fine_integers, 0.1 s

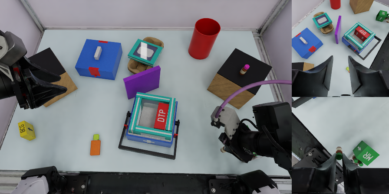R 123 -245 132, 29 37 -88, 80 -59 2, 14. L 225 221 334, 54 -75 -38, -81 -59 0, 36. Camera 0 -2 707, 45 2 -89, 2 -100 -1
12307,-24519,13245,-25560,-13001,-6536,1444,22474,22124,33371,20055,-10237,13498,3556

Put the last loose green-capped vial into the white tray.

11548,-29890,14576,-29141,-5790,-7021,0,22461,22122,33350,20055,-10234,13494,3566
